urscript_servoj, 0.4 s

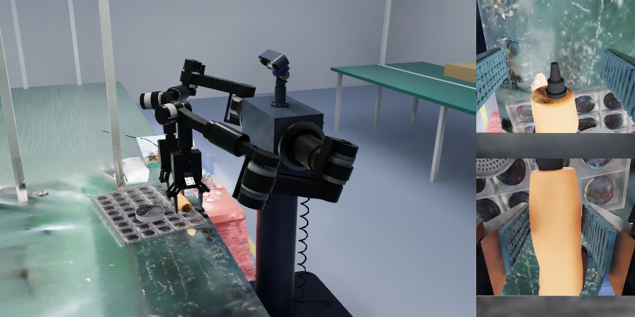R joints 13 63 -86 108 86 149, 419 -91 125, 0 22 -98, -100 0 0, 40. L joints -19 81 -71 72 -98 26, 413 79 140, -1 -1 -100, 100 0 -1, 74. Torso joints 54. Base. Camera 750 1530 862, -31 -89 -34, -94 33 0
servoj([0.2280, 1.0932, -1.5035, 1.8787, 1.4955, 2.6077]) # right
rq_move(133) # right
servoj([-0.3337, 1.4204, -1.2333, 1.2624, -1.7187, 0.4613]) # left
rq_move(31) # left
set_torso([0.054])
set_base([0.000, 0.000, 0.0000])

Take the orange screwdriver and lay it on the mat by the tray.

servoj([0.2217, 0.6947, -1.7674, 1.8815, 1.5382, 2.4624]) # right
rq_move(255) # right
servoj([-0.4109, 1.1958, -1.4188, 1.2063, -1.7643, 0.4847]) # left
rq_move(4) # left
set_base([0.000, 0.000, 0.0008])
